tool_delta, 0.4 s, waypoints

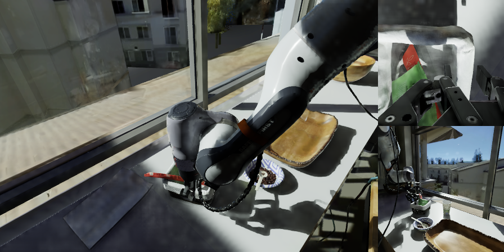R -15 586 463, 4 99 11, -38 12 -92, 38. Camera 661, -3 56 83, 100 6 0

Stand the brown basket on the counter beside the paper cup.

R504500400501501499501
